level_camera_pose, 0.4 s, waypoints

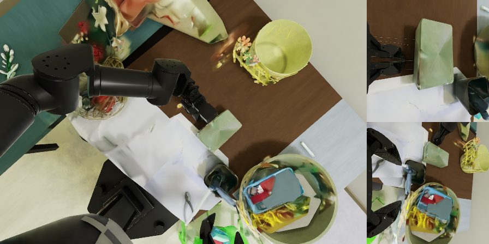R 140 642 -286, 34 82 46, 78 3 -63, 92. L 78 824 74, 30 88 -36, -77 0 -64, 1. Camera 840, 0 100 7, 100 0 0
R535661179534582546578503437092 L520706268530588464423500436001

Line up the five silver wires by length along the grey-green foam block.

L519706267530588464423500436000
